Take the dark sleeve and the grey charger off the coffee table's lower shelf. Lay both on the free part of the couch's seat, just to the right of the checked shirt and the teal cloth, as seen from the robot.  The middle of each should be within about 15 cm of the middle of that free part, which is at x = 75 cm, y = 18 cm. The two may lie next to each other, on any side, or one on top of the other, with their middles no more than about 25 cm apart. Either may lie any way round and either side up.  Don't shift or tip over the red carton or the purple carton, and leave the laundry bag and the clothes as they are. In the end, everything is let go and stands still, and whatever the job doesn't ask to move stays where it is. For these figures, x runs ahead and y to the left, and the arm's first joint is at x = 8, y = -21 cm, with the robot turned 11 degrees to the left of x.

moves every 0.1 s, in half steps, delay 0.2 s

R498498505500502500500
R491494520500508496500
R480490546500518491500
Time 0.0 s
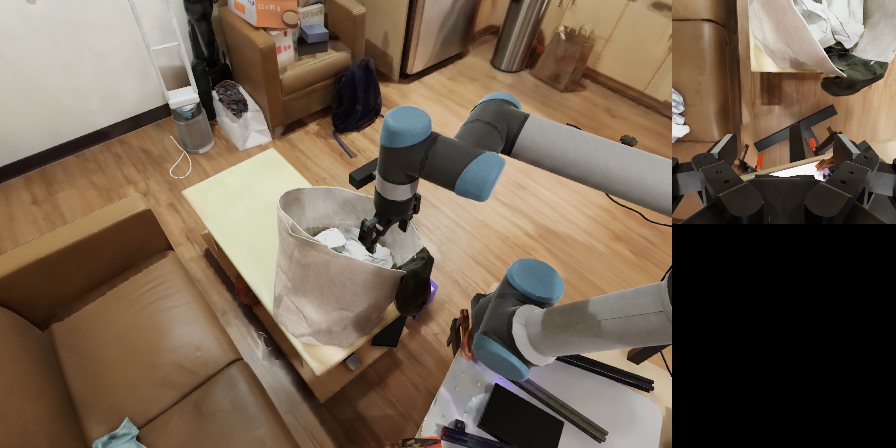C551 R522673375500600498578502563085

R467486575500528485500
R455482611498540479500
R444482648499552473500
R437488684499562467500
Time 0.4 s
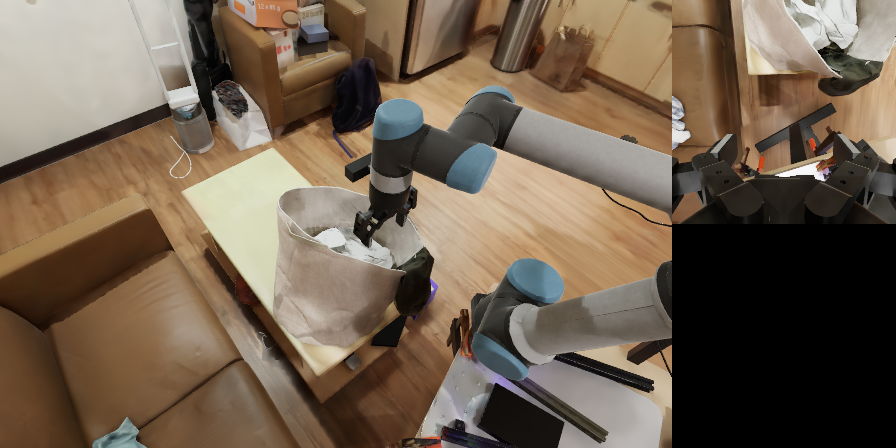C551 R520671379502600498581499558085

R435498718499572462500
R438512750501578459500
R455516701500562465500
R463532722501566463500
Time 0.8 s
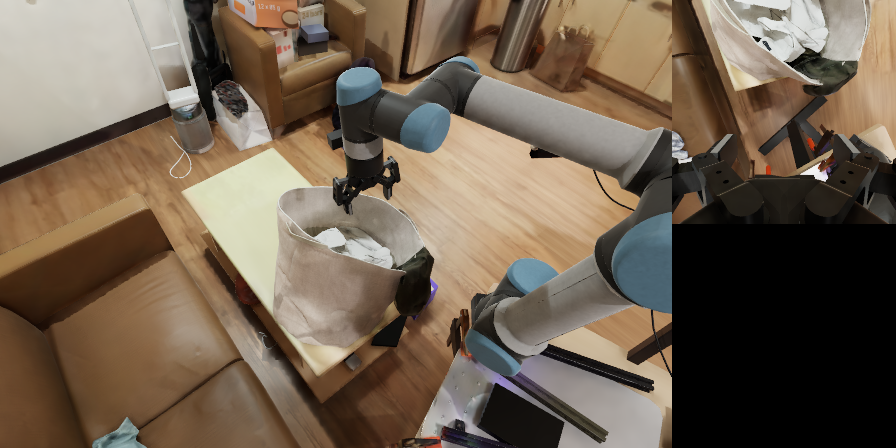C551 R512669400514599495592489537085

R474552742501570459500
R484548696501556468500
R494570727502564461500
R510594749503568458500
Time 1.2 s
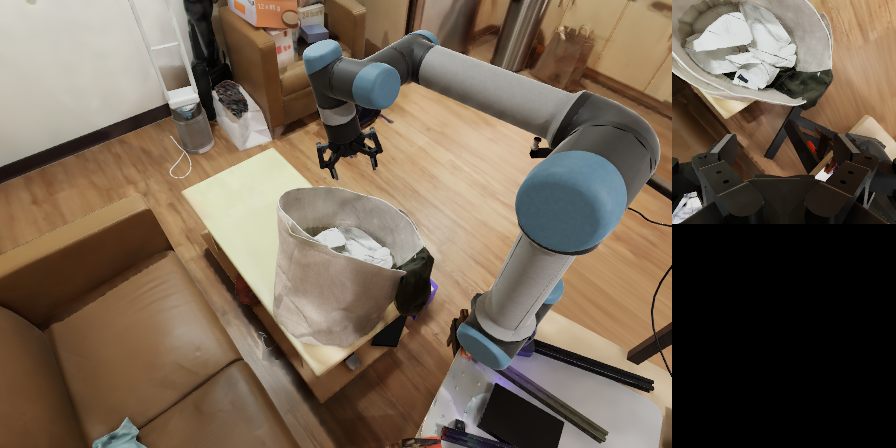C551 R507672427527596490596474510085

R514582703502554466500
R532606726502560460500
R552632739502564455500
R547612691503552464500
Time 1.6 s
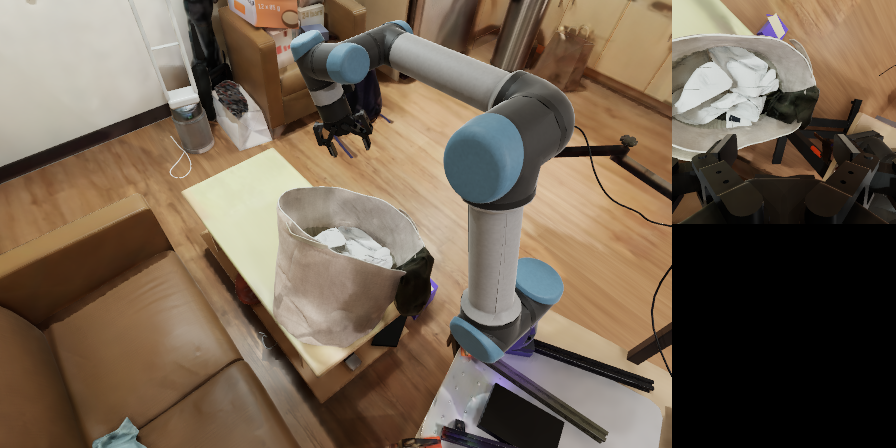C551 R506680451537592483591461487085

R568636707502556460500
R590658708503558458500
R577630663502546466500
R595650666502548461500
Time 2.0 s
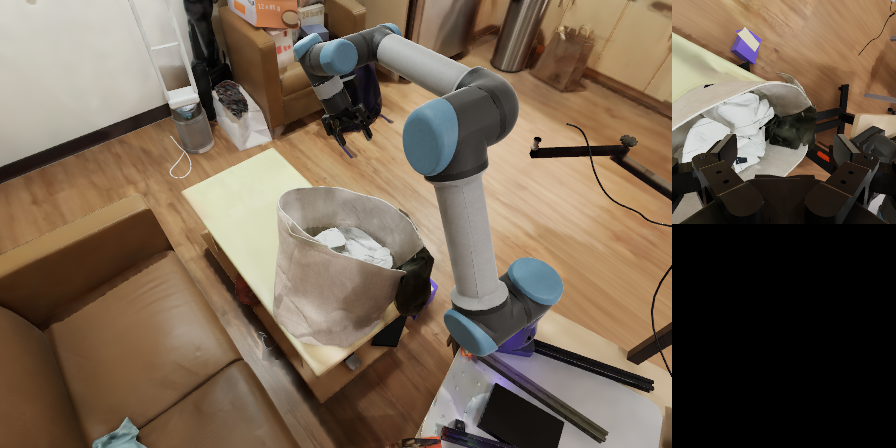C551 R512695480547584474576446464085

R611664660502548460500
R590632623501538468500
R604646620502538466500
R611650610501538468500
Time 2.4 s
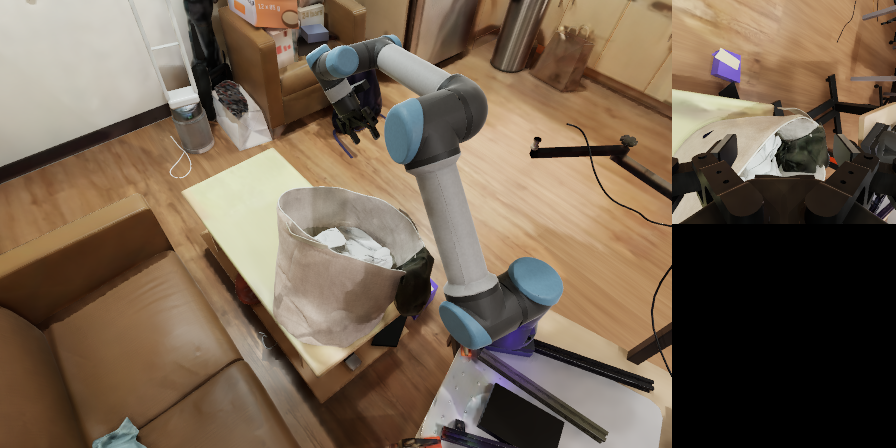C551 R522712501553577464558436449085

R617654602499536467500
R614648587501534468500
R601628568499528473500
R578598547498522479500
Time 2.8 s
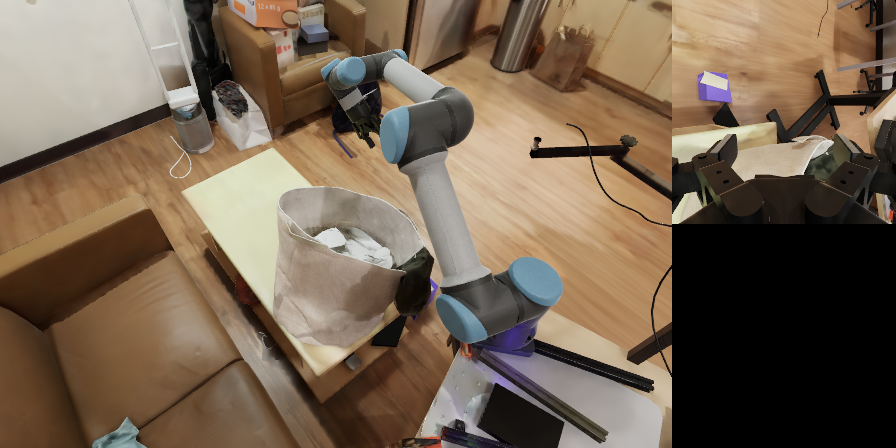C551 R535729515557570456540430440085

R551564529499514487500
R531540514500508491500
R517522505500504496500
R510514502
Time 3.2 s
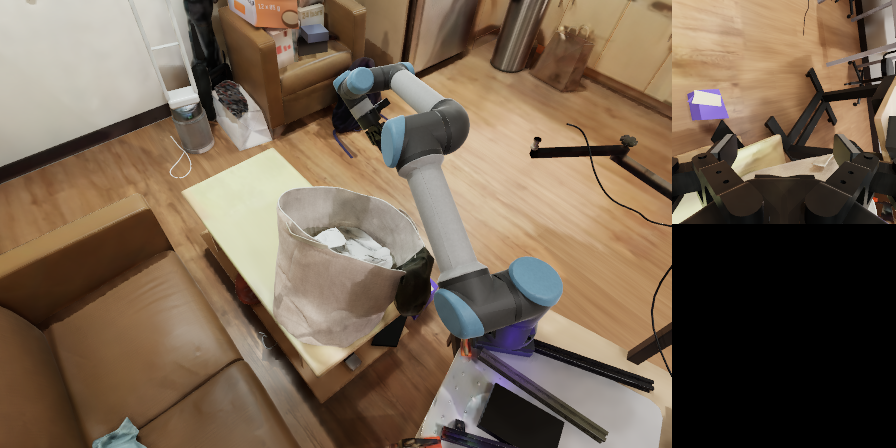C551 R544741522558565451528427437085

R506508501
R504508500
R504506500
R503504499
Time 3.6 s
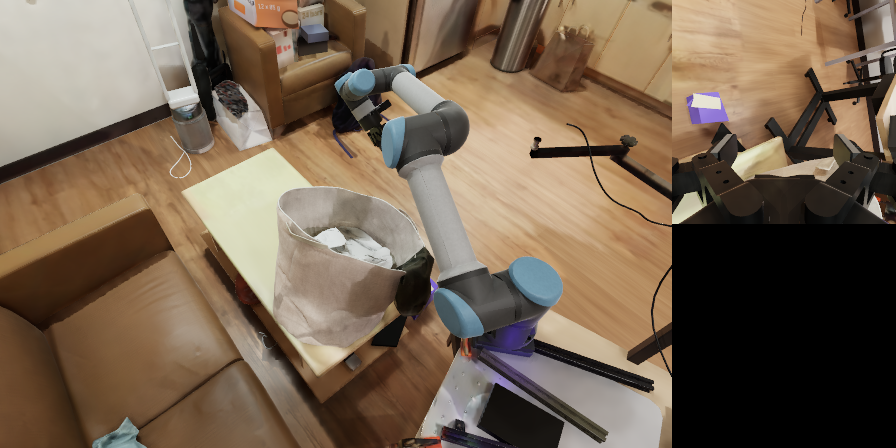C551 R546743522558564450526427436085

hold
hold
hold
R509514500498504499500
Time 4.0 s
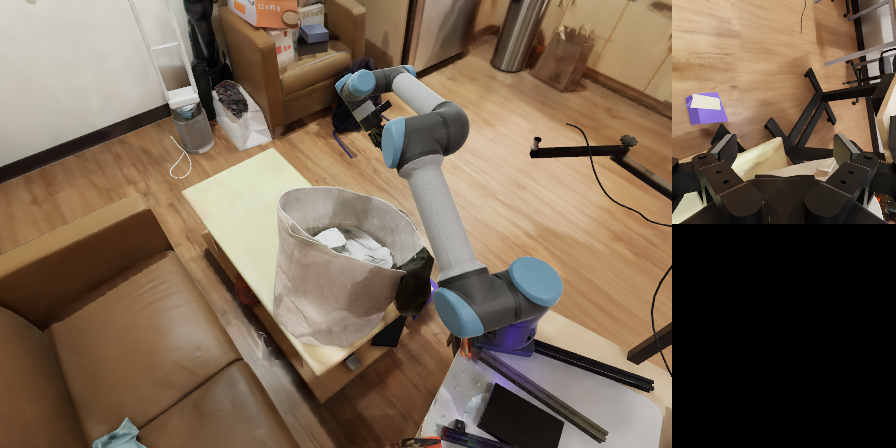C551 R546744522558564450526427437085

R531556503497514503500
R570620505495532507500
R615696502495554511500
R603676499496548509500
R639736487494566513500
R607682486495550511500
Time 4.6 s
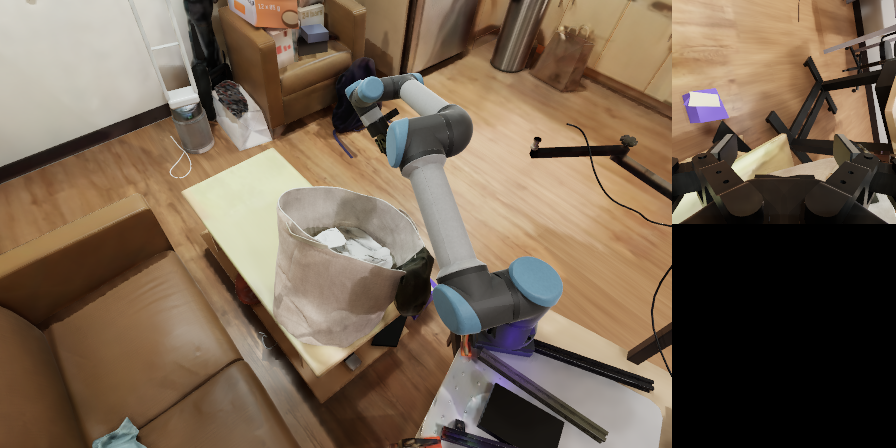C551 R553756523551564443520426435085

R644748465494570515500
R610694468495556511500
R647764438492578514500
R614706445493562512500
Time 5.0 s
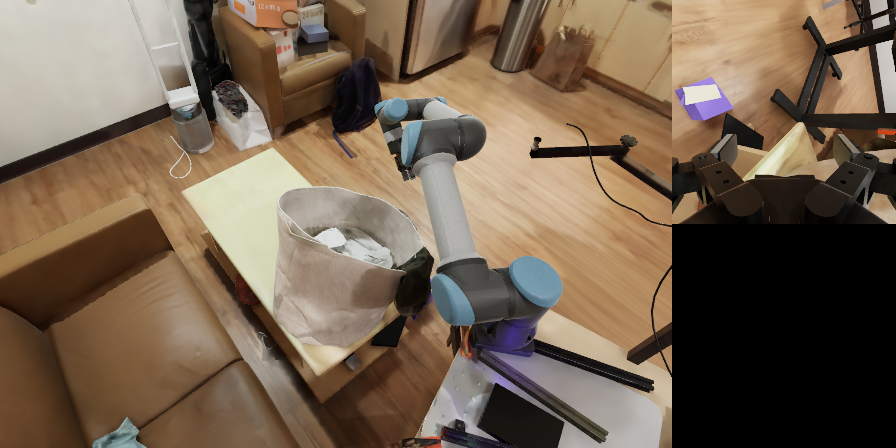C551 R566777522535565433509426433085

R645774409491586516500
R610712424494568513500
R631774381492592518500
R597710403494572515500
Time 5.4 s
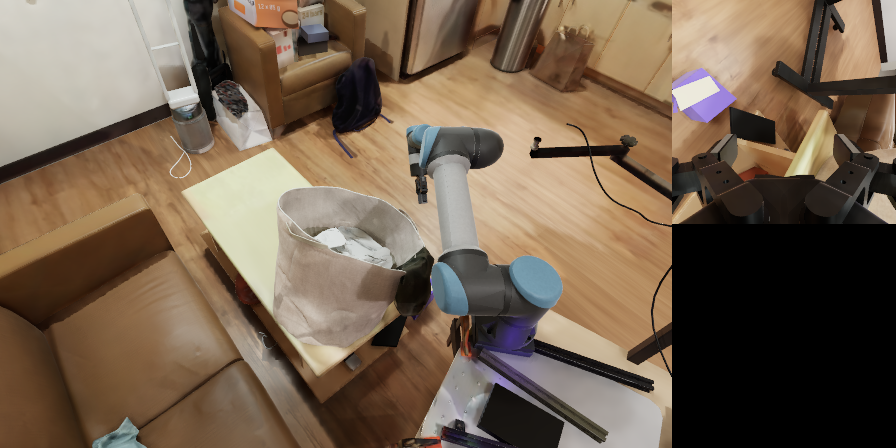C551 R585809515507564424492424436085

R609762358492596518500
R577700385494576515500
R578744342492600518500
R553684375494578515500
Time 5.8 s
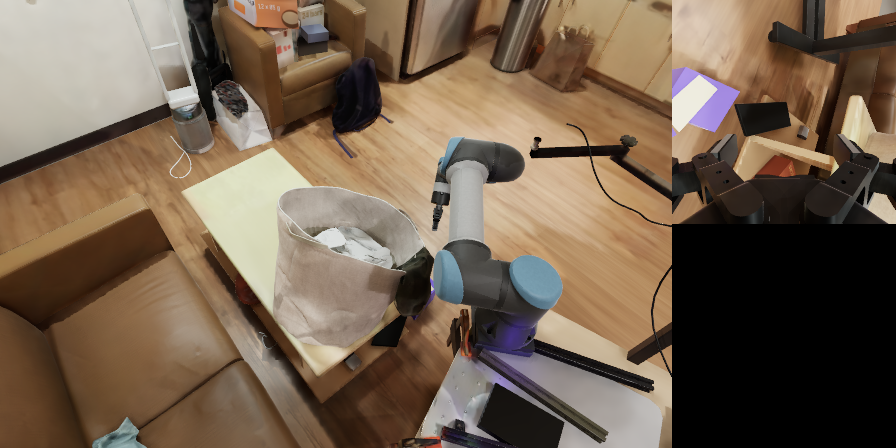C551 R599839503477561425476421443085

R543716338492600518500
R525660373494578515500
R509684345493598521500
R484688327493616525500
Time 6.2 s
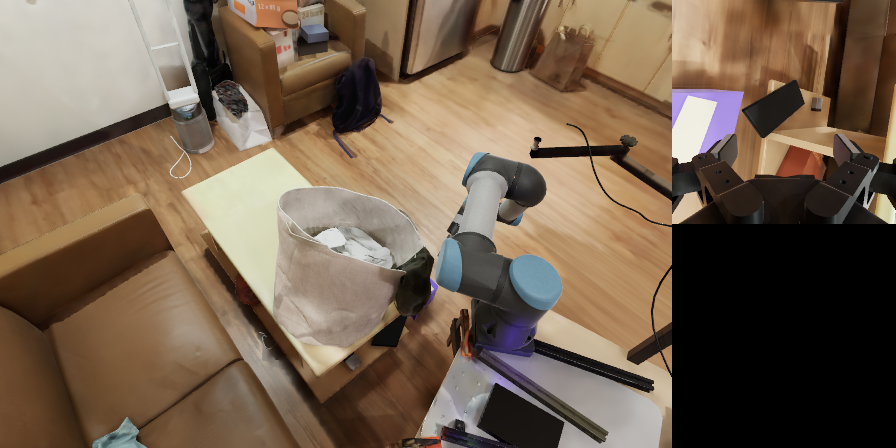C551 R607864486447557437463418457085

R481650359495596522500
R457642354494608524500
R436622367493612525500
R419604377495616526500
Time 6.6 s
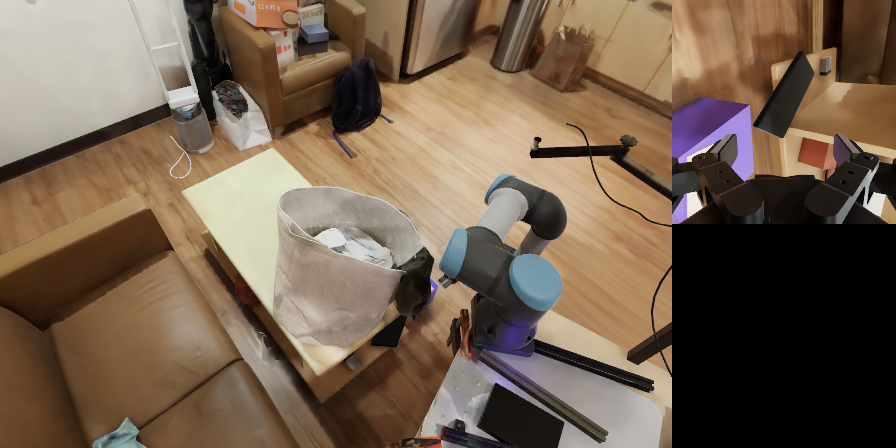C551 R608886467421550464456413477085

R408582396495616526500
R408556422498604525500
R419532447499588522500
R438516468499564517500
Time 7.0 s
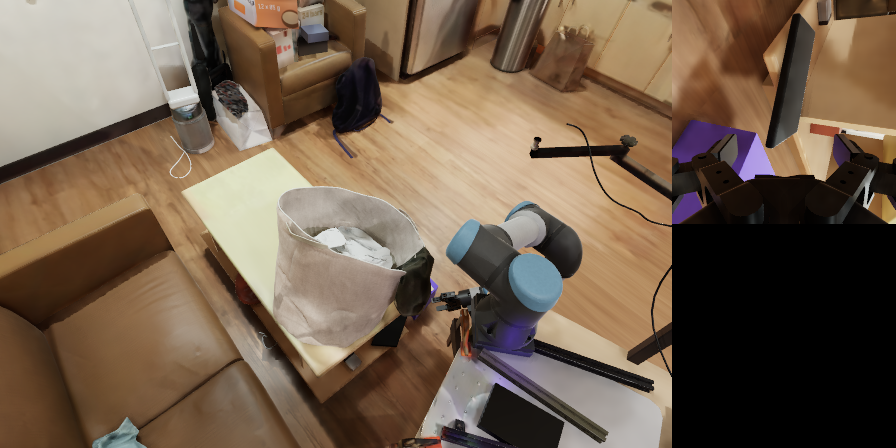C551 R600900452409540504460409499085

R460506482500542511500
R475500491499524506500
R486498496500512504500
R492498499499506502500
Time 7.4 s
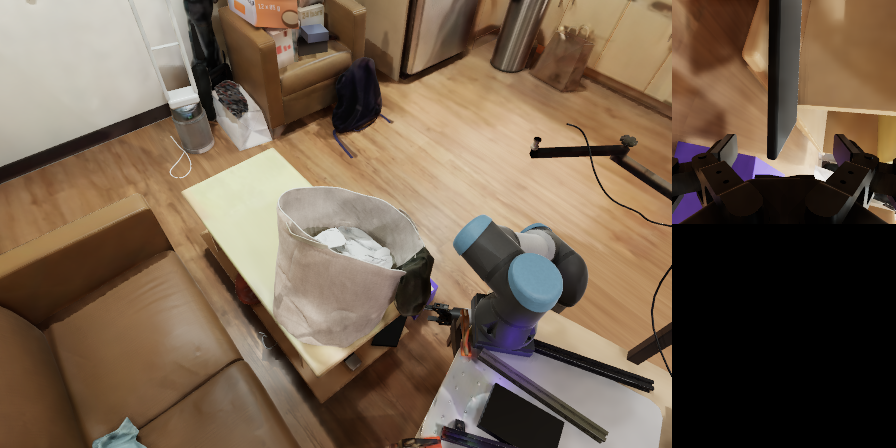C551 R592903447411534531468406511085

R496496500
R497496501
hold
hold
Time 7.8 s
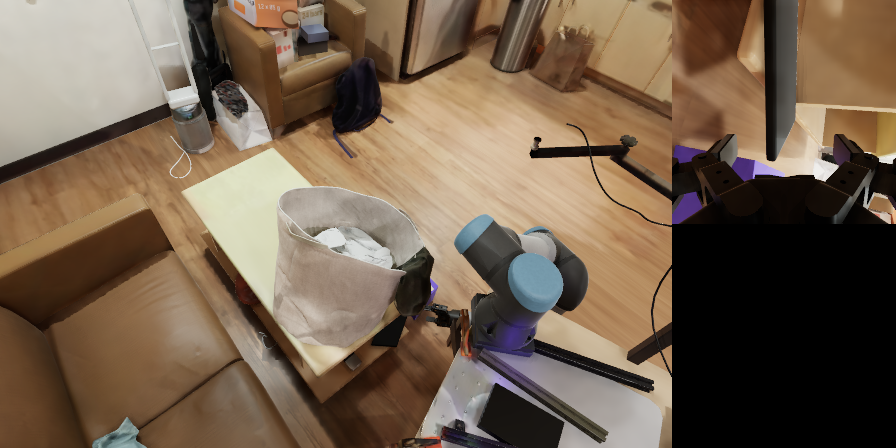C551 R590903446412533534469406512085

hold
hold
R504500502
R505500502
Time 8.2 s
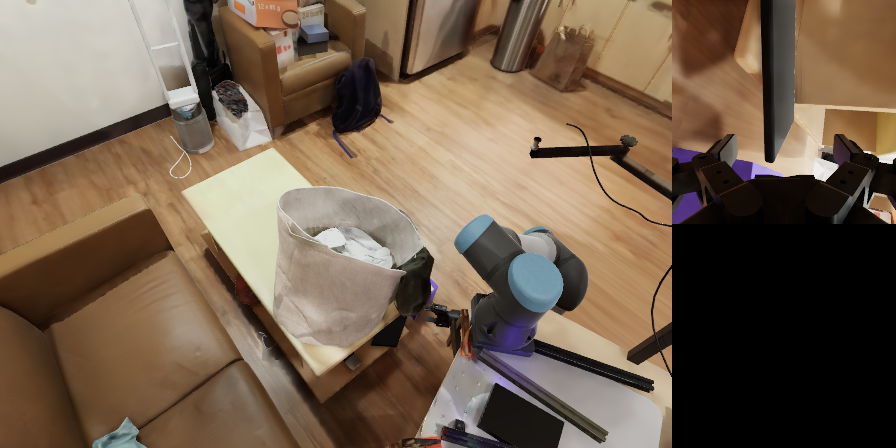C551 R590903446412533534470406512085

R504500502
R504500502
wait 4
R495512502501500503460
R487520505501500503460
R480530506503500503460
R475532507
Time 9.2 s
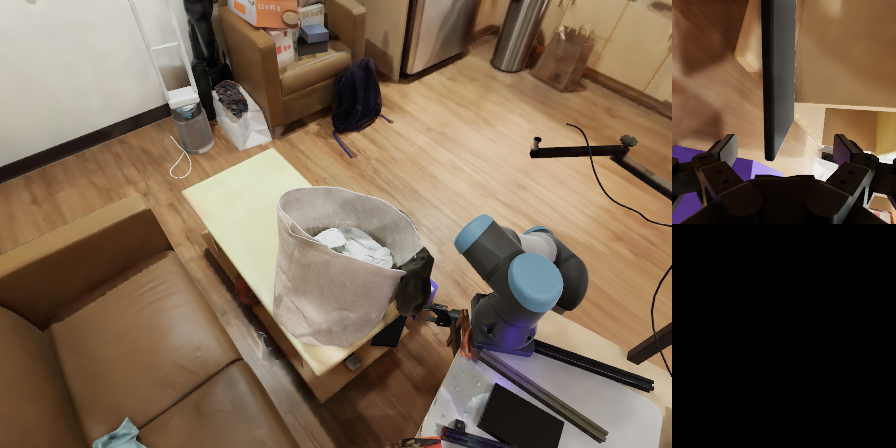C551 R590903447412533534470405512085

R473536508502500505466
R471538507502500505482
R468540508501500507495
R471536507502502505495
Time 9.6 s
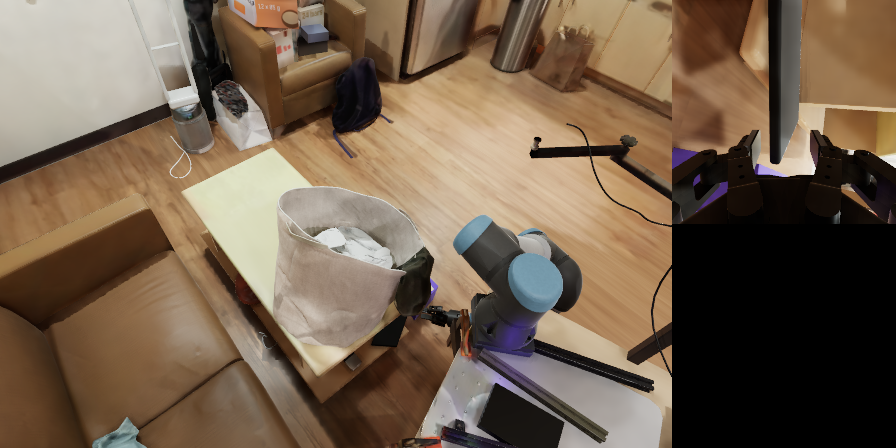C551 R588907448411531534471405511045

R466534507501502507500
R464530508501502507500
R461528509501500507500
R461526509501500507500
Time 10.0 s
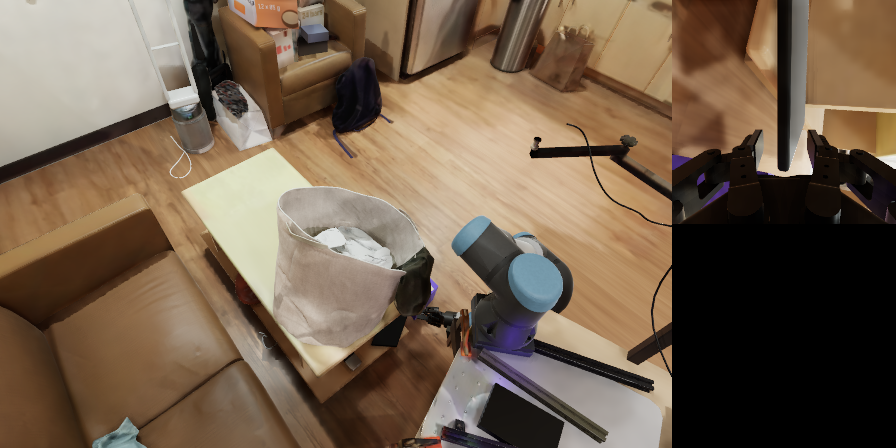C551 R586911449411529535473404510040

R461520509501500507500
R463514510502500505500
R464510508
R466508507500502504500
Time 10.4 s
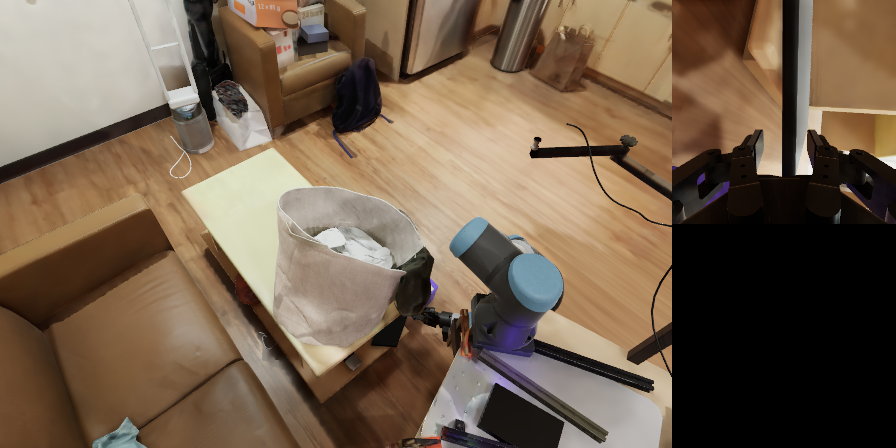C551 R582914451410526535475404509040

R467506505
R469506506500502504500
R474504504
R476504505
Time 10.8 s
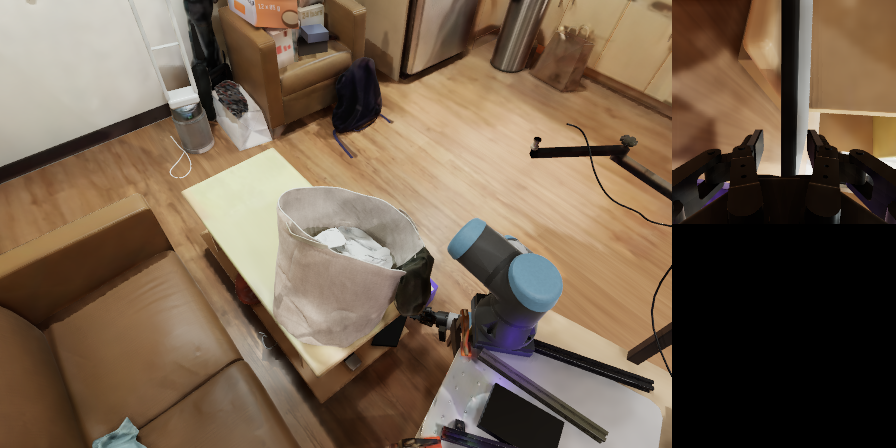C551 R578914452410525535477403509040

R479504504
R479504502
R479504502
R482504501
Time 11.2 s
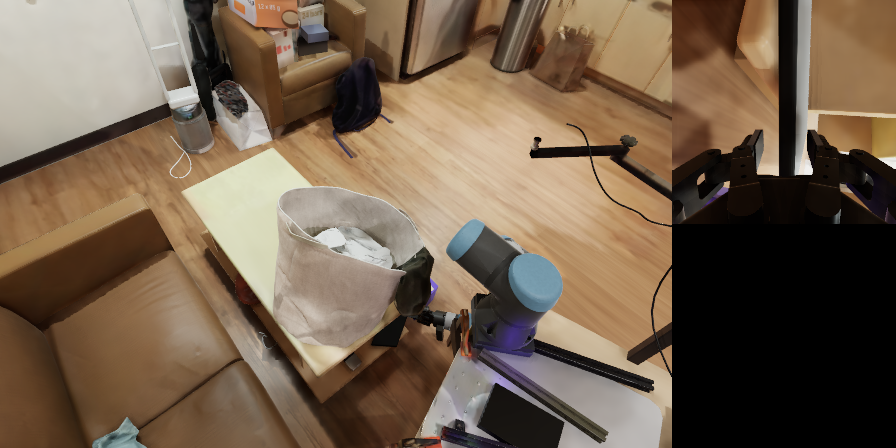C551 R576915453410524535478403509040

R482504501
R484502502
R485502500
R485502500
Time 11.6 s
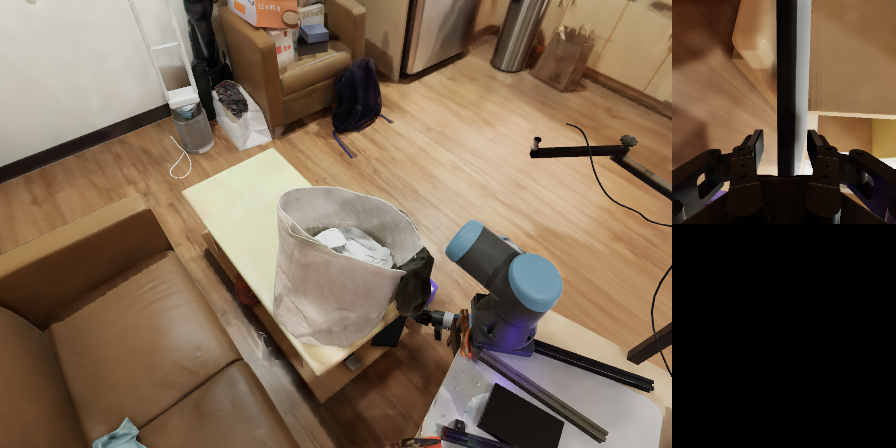C551 R574915453410524535478403509040

R485502500
R486504498501500503500
R486504498
R487504499
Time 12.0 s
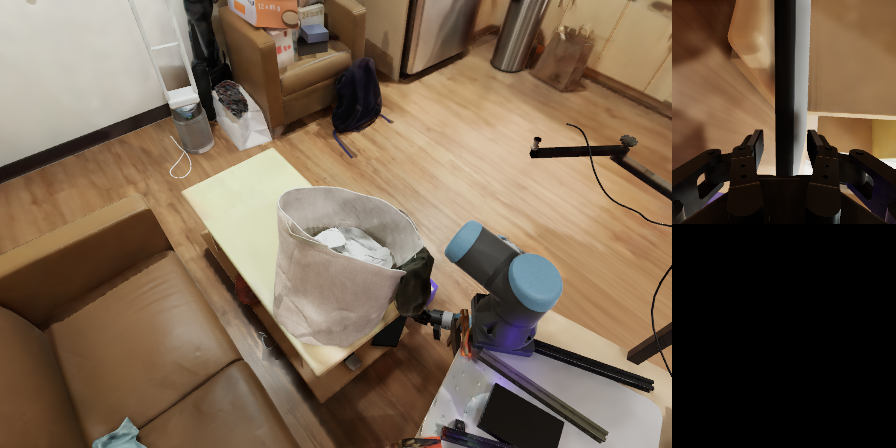C551 R573915454410524535478403509040

R487504499
R487502499
R487502499
R486502498
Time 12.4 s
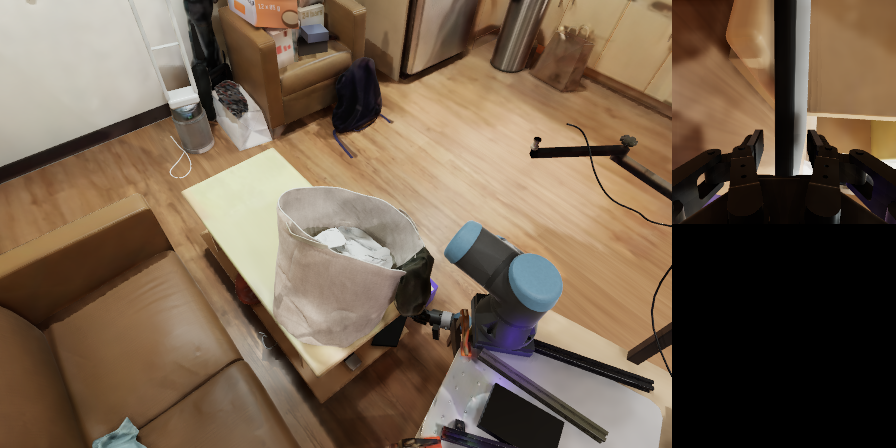C551 R572915454409523535478403508040

R487502499
R490502498
R492502499
R493504497
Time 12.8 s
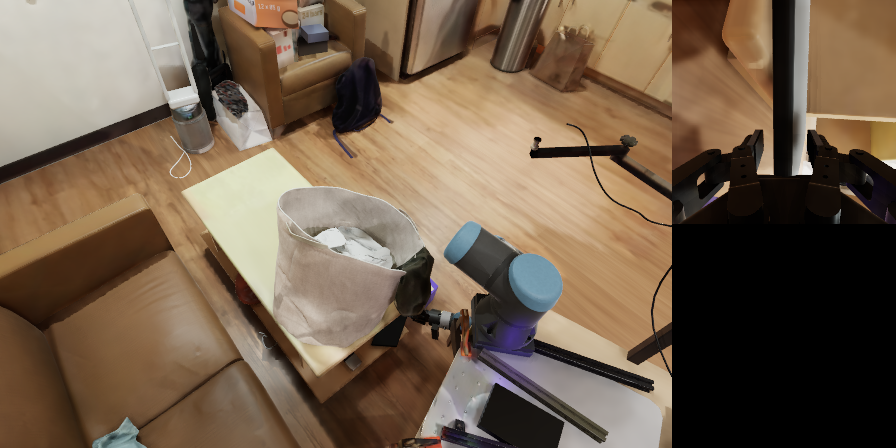C551 R571915455409523535479403508040

R493504497
R495504496
R497502497
hold
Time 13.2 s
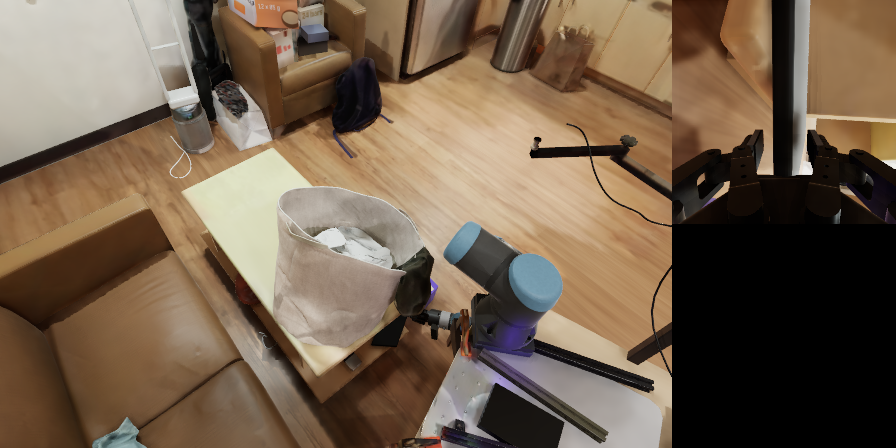C551 R571915455409523535479403508040

hold
hold
hold
hold
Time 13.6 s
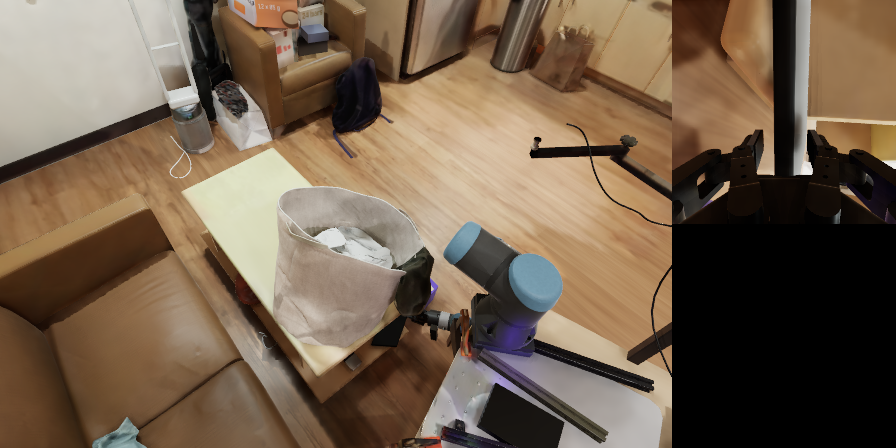C551 R570915454409523535479403508040

R502500501500500500460
R500500500500500500460
R500500500500500500460
hold
R500500500500500500470
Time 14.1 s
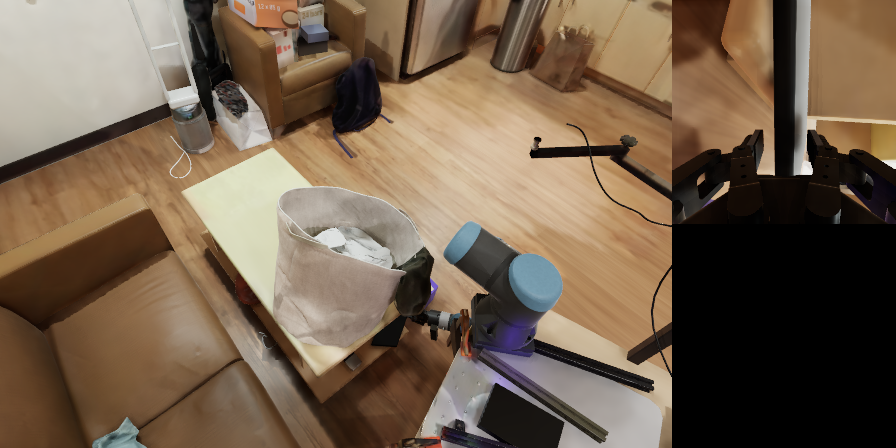C551 R570915454409523536479403508035

R503494497500500500478
R504496500500500500478
R504496500500500500479
R504496500
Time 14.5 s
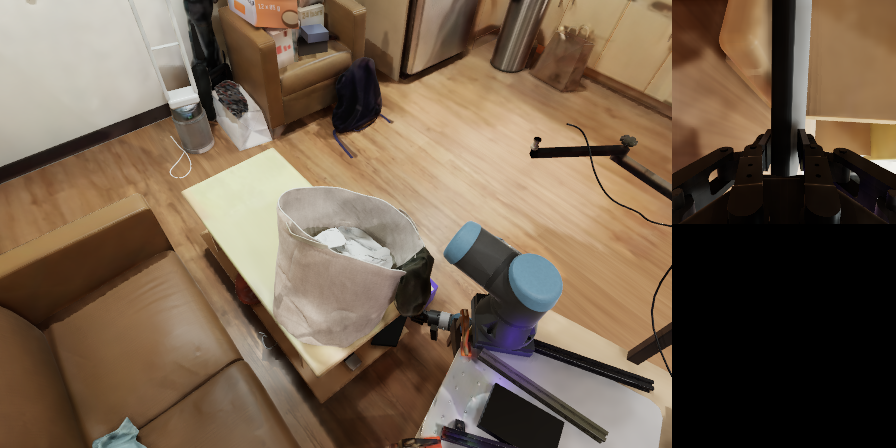C551 R570915454409522536479403508021

R504498500
R504498502
hold
R508478497504498506490
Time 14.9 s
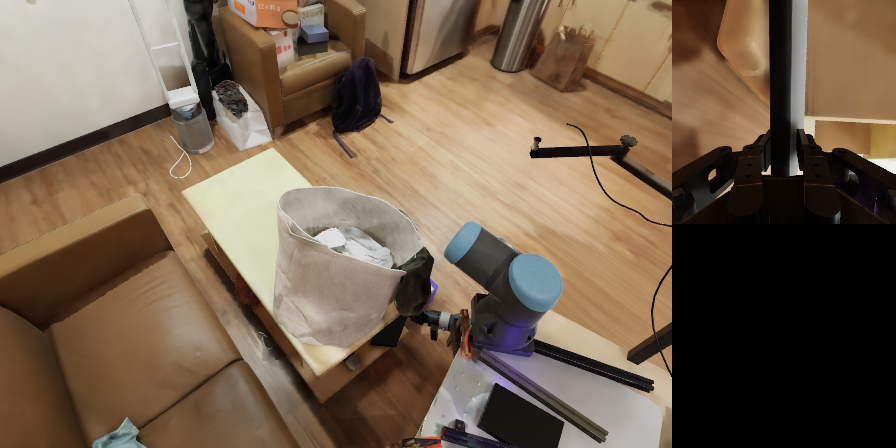C551 R570915454409522536480402509020

R511456490507498514490
R528432477509498519490
R539414467511500525490
R558406482509496519483
R572402499505490513485
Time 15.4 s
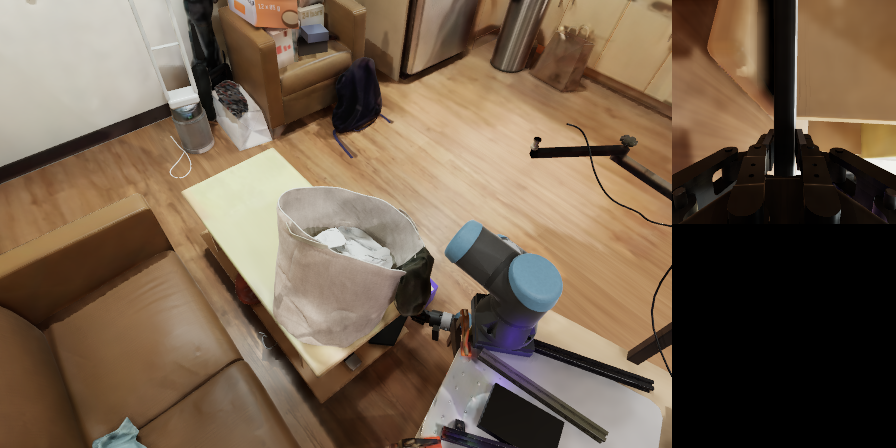C551 R572911452408517536484402506016

R586392529504484506485
R593384552504478500485
R586378582505474498490
R574376605506470496490
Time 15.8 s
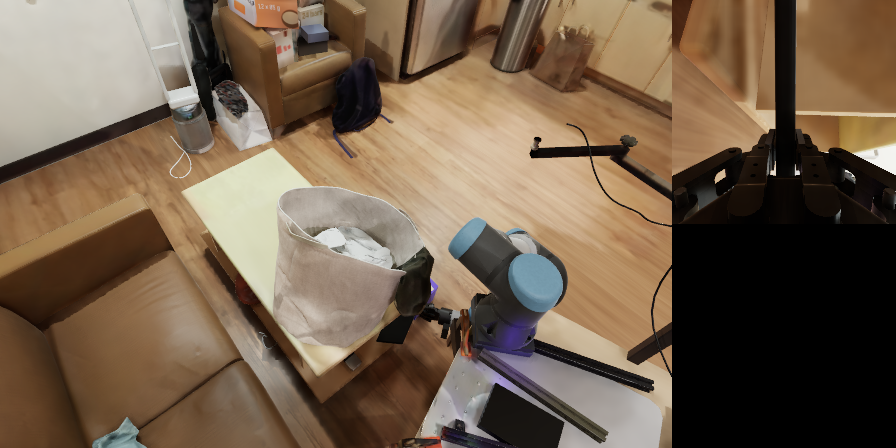C551 R580899452406511533490401503016

R551404588504476495490
R531408603506476496490
R515408616506476496490
R505402633507476494490
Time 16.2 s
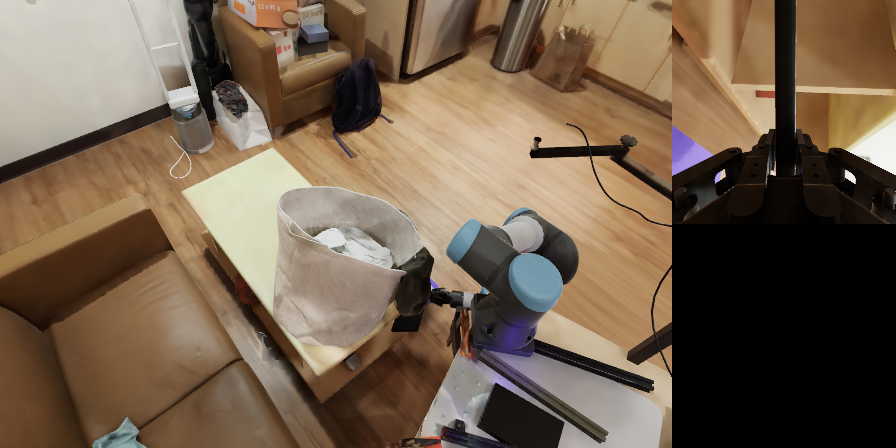C551 R589887461404511524489401500016

R498394648509474495490
R496416618506480496490
R492414623509482495490
R490410627509482495490
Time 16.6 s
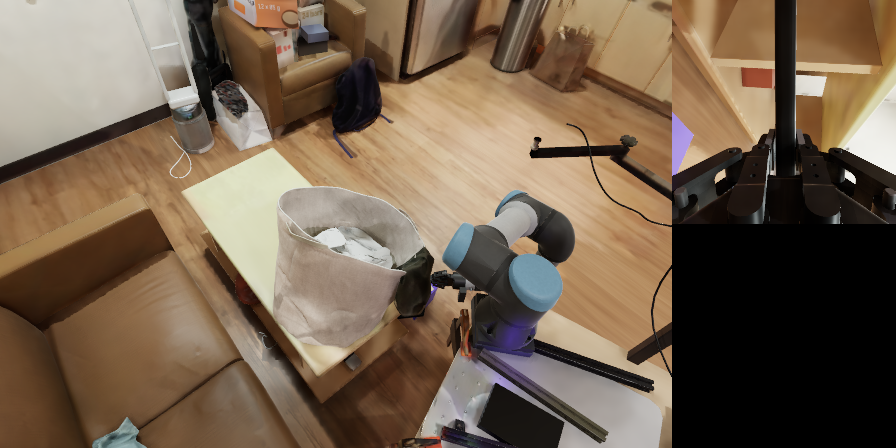C551 R590875476402513514487401496016

R486402640510480493490
R489420613509484495490
R486414621509484495490
R481406623509484495490
